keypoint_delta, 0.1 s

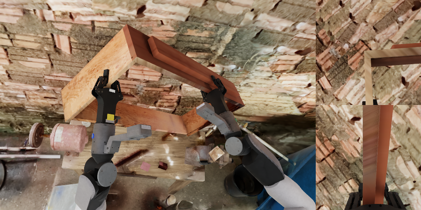R 279 671 482, -27 1 96, 60 -78 18, 39. L -67 518 374, 1 -34 94, 72 65 23, 14. Camera 1179, 11 87 48, 99 -13 0

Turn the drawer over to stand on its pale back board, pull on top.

R498504499523470506474530492 L495527496487486495506507502
